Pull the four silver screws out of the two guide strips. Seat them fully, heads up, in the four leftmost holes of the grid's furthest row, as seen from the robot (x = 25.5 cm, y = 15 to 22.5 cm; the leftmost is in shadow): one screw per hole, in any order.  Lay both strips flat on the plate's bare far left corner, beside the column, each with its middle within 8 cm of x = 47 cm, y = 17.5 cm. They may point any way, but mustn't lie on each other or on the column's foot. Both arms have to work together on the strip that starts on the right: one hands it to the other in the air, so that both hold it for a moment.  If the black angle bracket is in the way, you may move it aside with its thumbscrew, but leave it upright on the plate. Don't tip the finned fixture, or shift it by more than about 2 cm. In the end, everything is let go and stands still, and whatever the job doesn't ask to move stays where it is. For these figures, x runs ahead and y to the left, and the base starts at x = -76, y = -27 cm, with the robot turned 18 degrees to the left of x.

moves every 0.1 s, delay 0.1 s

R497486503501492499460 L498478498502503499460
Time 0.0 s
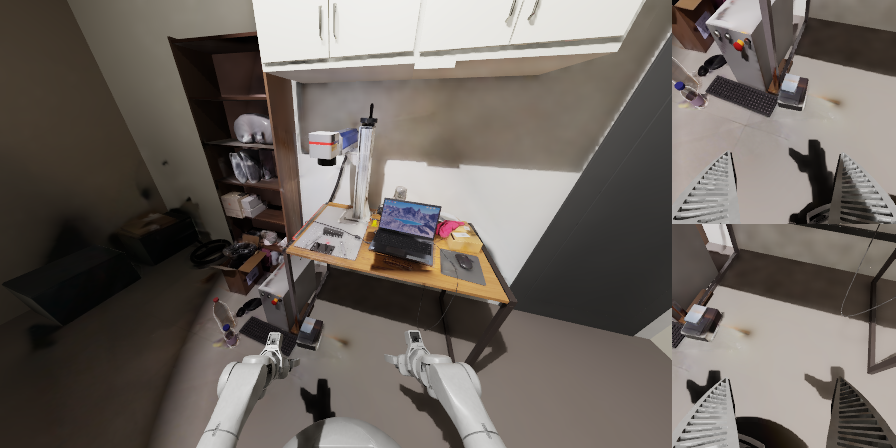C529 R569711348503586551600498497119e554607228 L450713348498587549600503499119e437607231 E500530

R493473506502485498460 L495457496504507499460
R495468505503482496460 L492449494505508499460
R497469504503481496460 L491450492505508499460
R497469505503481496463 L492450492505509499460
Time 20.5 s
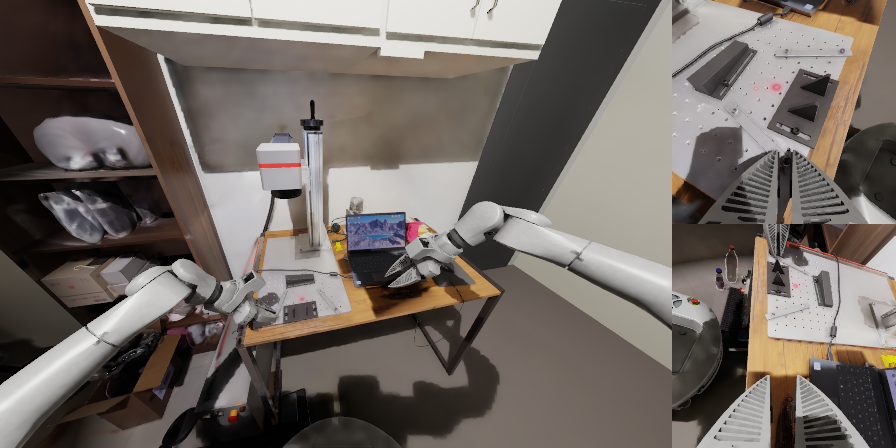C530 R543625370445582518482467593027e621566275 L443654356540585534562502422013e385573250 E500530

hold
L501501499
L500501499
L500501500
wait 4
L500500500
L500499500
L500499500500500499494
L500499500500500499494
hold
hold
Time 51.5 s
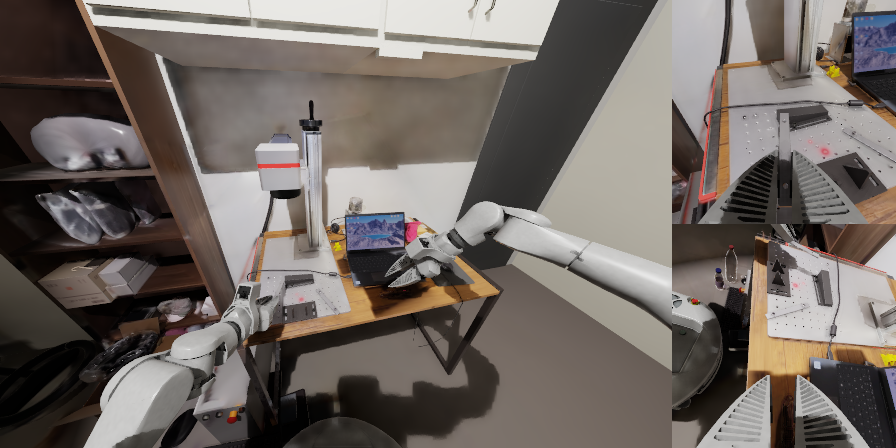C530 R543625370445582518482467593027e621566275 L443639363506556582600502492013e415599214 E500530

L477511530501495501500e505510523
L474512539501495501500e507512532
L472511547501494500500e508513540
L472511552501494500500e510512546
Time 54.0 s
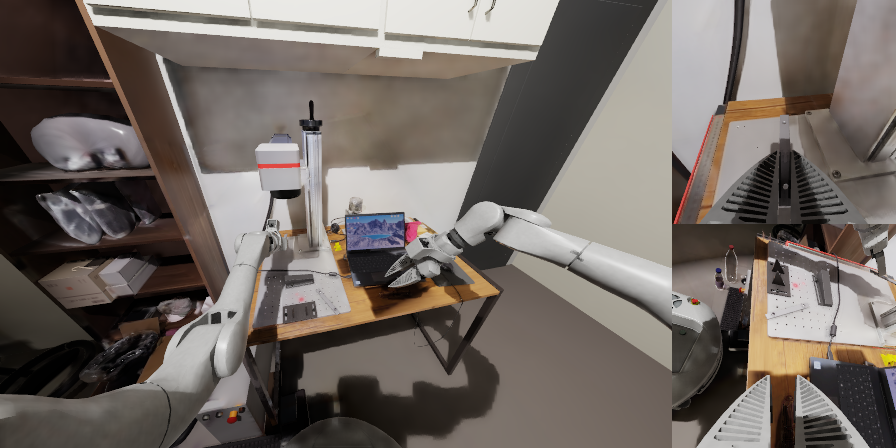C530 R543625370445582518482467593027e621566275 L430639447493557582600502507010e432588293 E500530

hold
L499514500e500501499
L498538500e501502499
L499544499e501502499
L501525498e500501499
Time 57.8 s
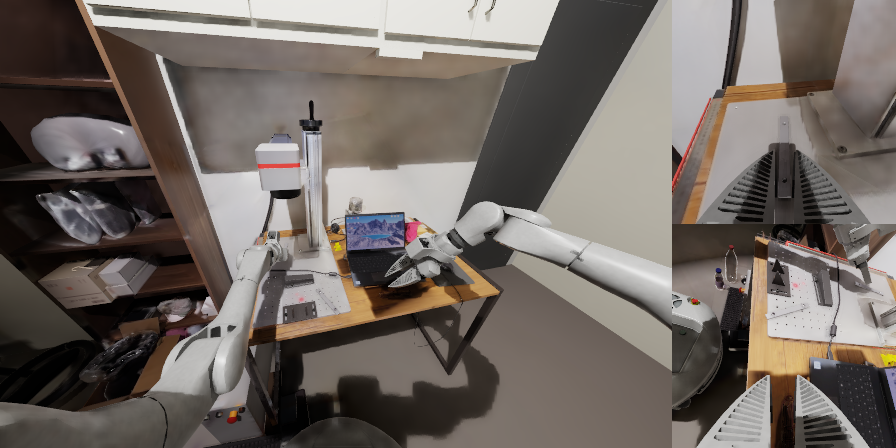C530 R543625370445582518482467593027e621566275 L429650443493556582600502507019e433592289 E500530

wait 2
L503497501500502500500e499499501
L511488504501506501500e495497502
L521476508502511503500e489494504
L530469507502516505500e484491505
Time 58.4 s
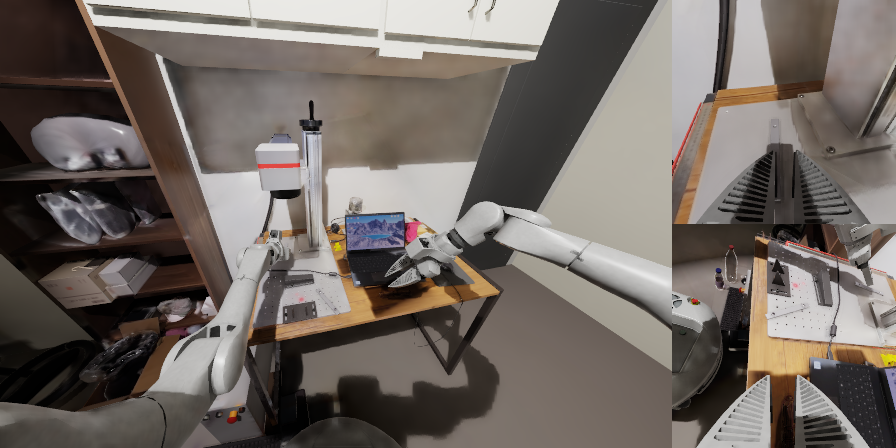C530 R543625370445582518482467593027e621566275 L434647444498556583600504500019e432591289 E500530

L539466502502521505500e481489505
L547470493500524506500e478487505
L550480480497526508500e476485505
L550490466495527509500e475484504
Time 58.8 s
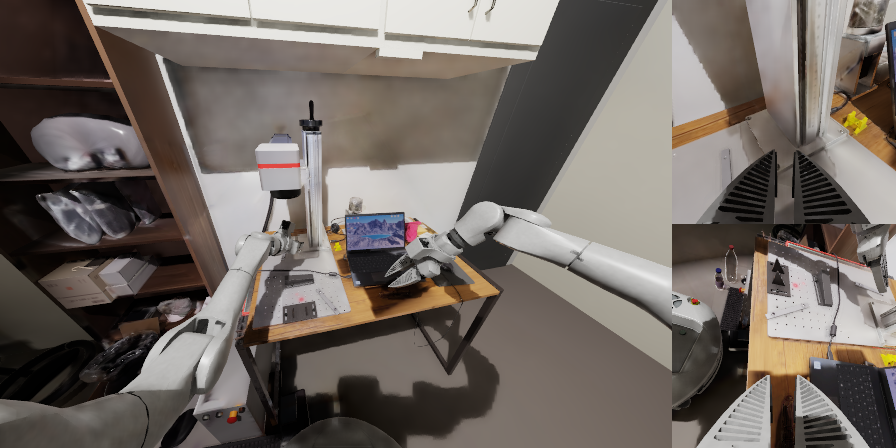C530 R543625370445582518482467593027e621566275 L456637441522557579594511467019e425587291 E500530

L546502453492527509500e475483503
L539514440489526509500e476483502
L529521433487524509500e478484501
L519525429485521508500e480485500
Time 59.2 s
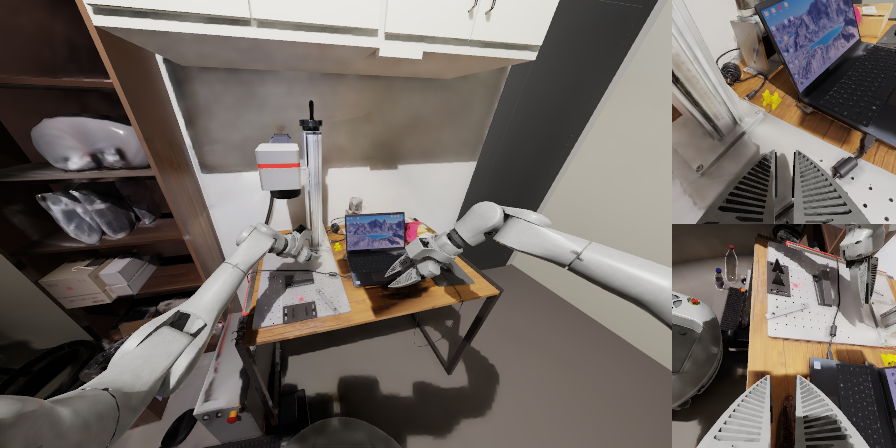C530 R543625370445582518482467593027e621566275 L478642418542571556571513430019e416581292 E500530

L508524432486517507500e482486499
L500520441488513506500e484488498
L497515454490510505500e488491499
L497507474494506503500e493494500
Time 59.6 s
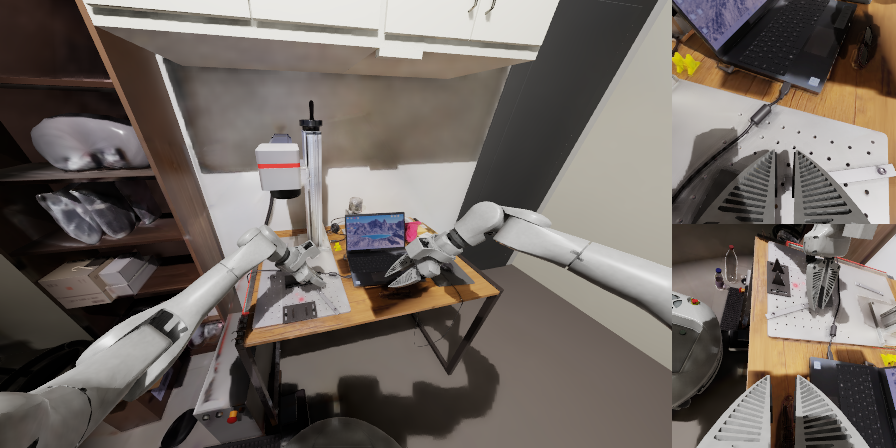C530 R543625370445582518482467593027e621566275 L483652390546584529551502414019e410576292 E500530

L496501493e496497500
L497498501
L499498502
L499498502
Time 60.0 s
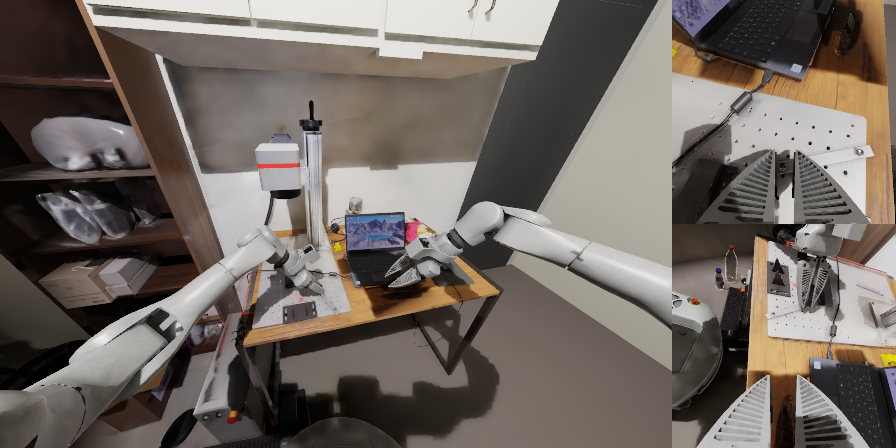C530 R543625370445582518482467593027e621566275 L483654385545586525547500412019e408575292 E500530

L499498502
L499498502
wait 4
L499501500
L499502499
L499503499
L498503499
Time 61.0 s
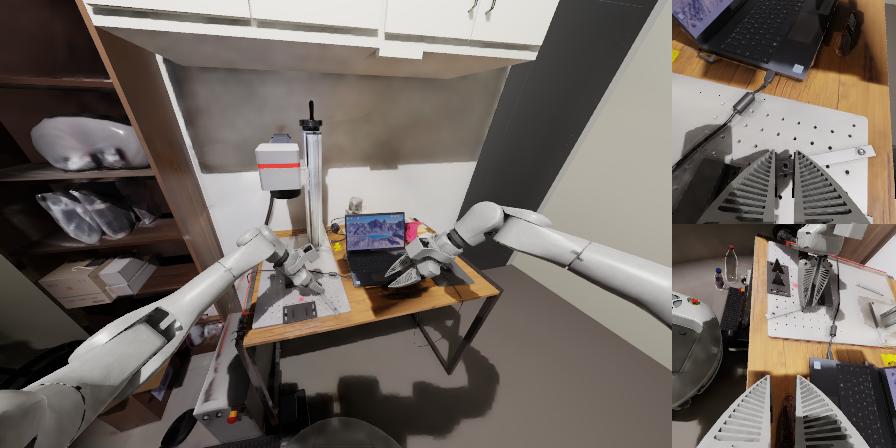C530 R543625370445582518482467593027e621566275 L482653386545586525547501412019e408574292 E500530

L497503500
L497503500e494494500
L498503500500499500495e494494500
L496501503501499501495
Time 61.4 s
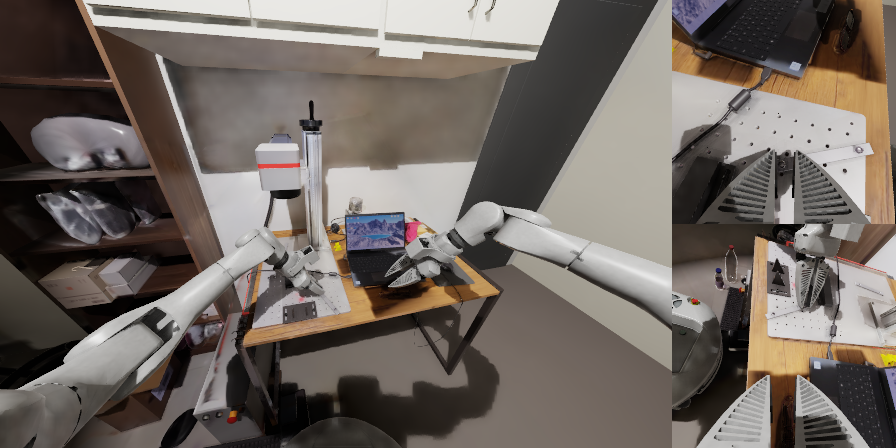C530 R543625370445582518482467593027e621566275 L482655385546586524547500412018e407574292 E500530

L499502501
L500502500
L501503500
L501504500
L501503499
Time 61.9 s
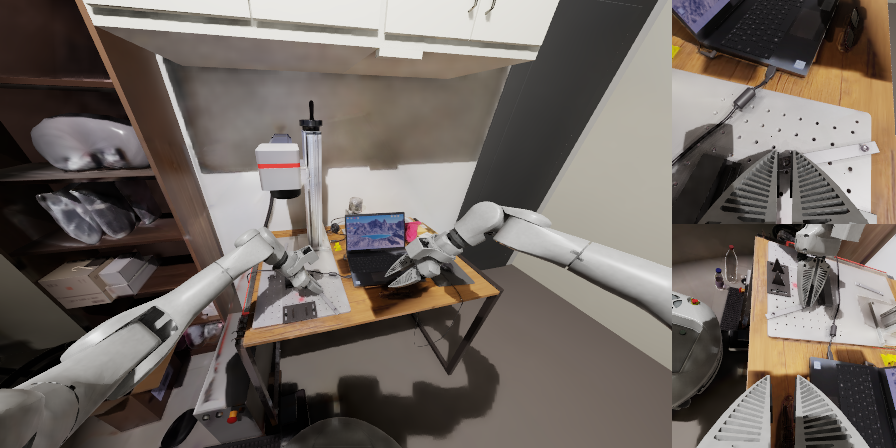C530 R543625370445582518482467593027e621566275 L481655386545586525548501412014e407573292 E500530

L501503499
L501503499e497497500
L501503499e497497500
L497501501
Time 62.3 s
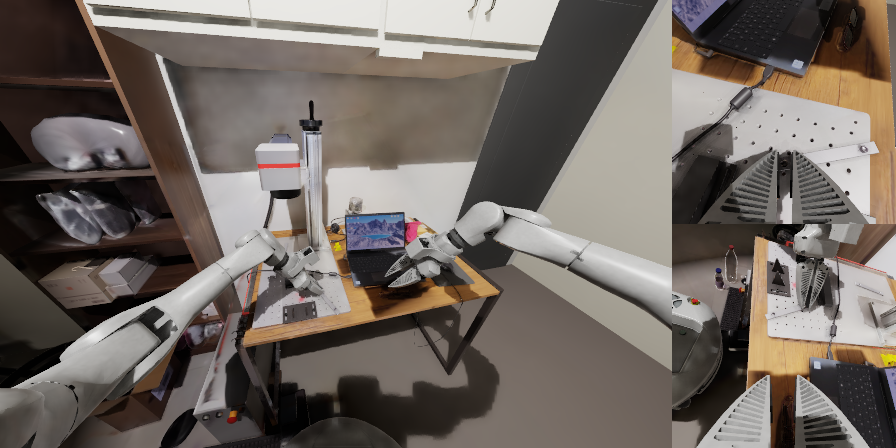C530 R543625370445582518482467593027e621566275 L482656385545586525548500412014e407573292 E500530

L498501501
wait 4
L500500500
L500500500500500500493
L500500500500500500493
hold
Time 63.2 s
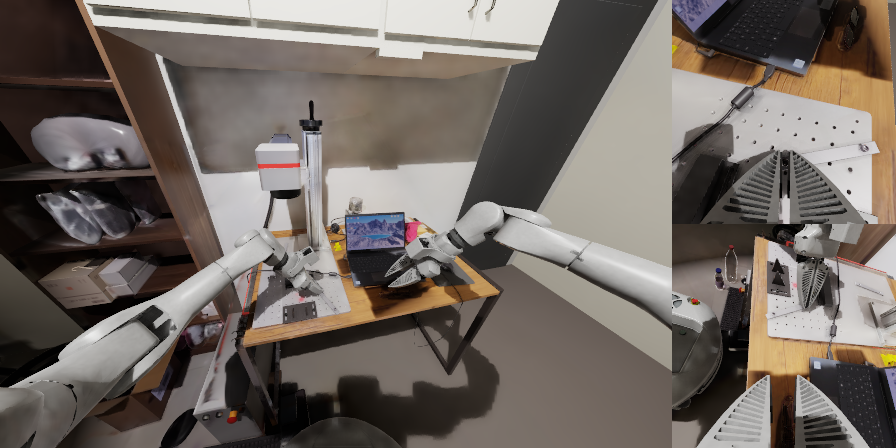C530 R543625370445582518482467593027e621566275 L481656386545586525548501412007e406572292 E500530

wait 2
L500500500500500500506
L500498500
L500496500
L500493500
L501490500
L502479500
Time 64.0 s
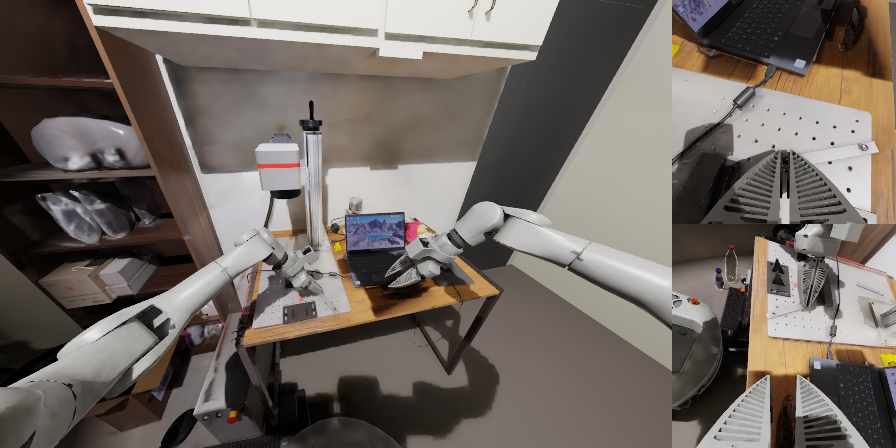C530 R543625370445582518482467593027e621566275 L481654386544586525548501412007e406571292 E500530

L503470500
L503466501
L502466502
L501478502e494486504
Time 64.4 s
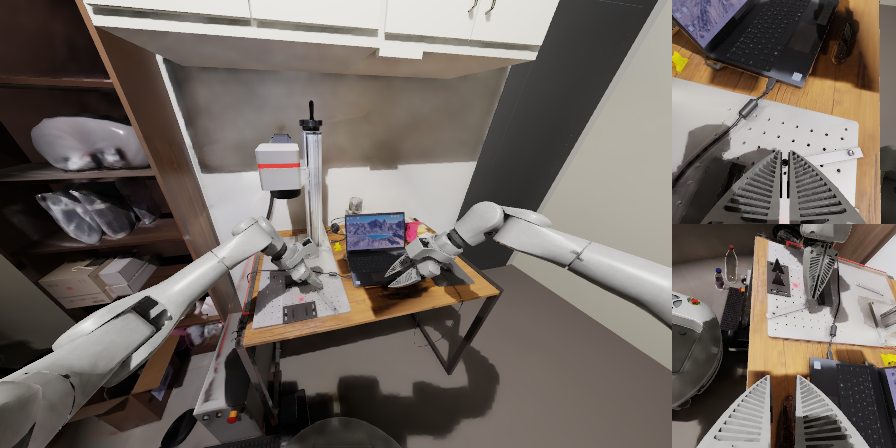C530 R543625370445582518482467593027e621566275 L481645385544586525548501412007e405568294 E500530

L501490501e496491502
L499497502
L501498501
L502498500
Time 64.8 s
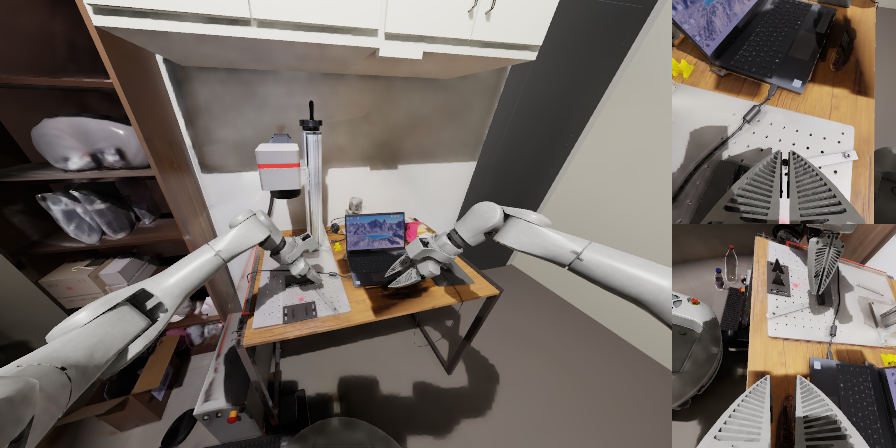C530 R543625370445582518482467593027e621566275 L481641386545586525548501412007e403565295 E500530

L502498500
L502499500
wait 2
L497498506501498499500e500502499
L485495522503493498500e502508496
L467495537505487498500e504516493
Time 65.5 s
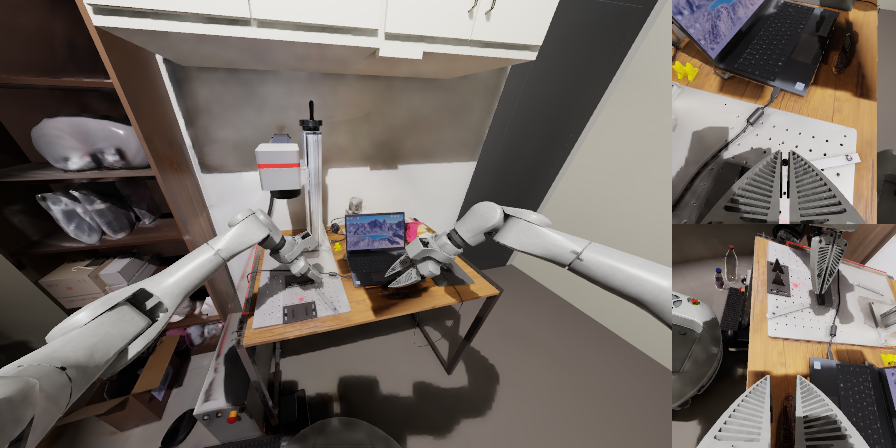C530 R543625370445582518482467593027e621566275 L480639389545585528550502414007e403566294 E500530

L450503541504482498500e507523489
L438513535502479497500e508527486
L430526523499477497500e508528483
L431535508497479497500e508526483
